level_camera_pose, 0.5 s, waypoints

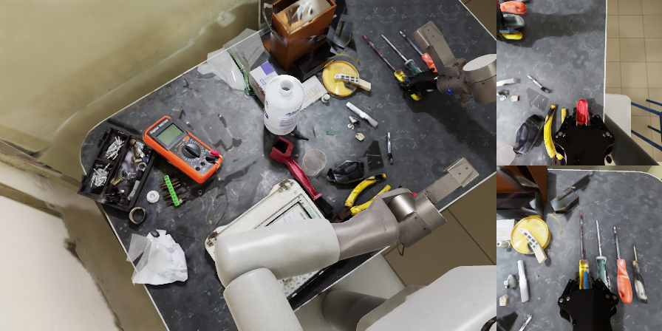R 413 964 490, -27 87 41, 84 0 55, 24. L 373 942 163, 35 90 27, 60 1 -80, 26. Camera 985, -1 97 26, 100 1 0
R603741373473587541584500555024 L593735291535590527560501420026

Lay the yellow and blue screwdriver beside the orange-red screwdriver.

R602742372472587541583501556039 L593738291535590526560500420044
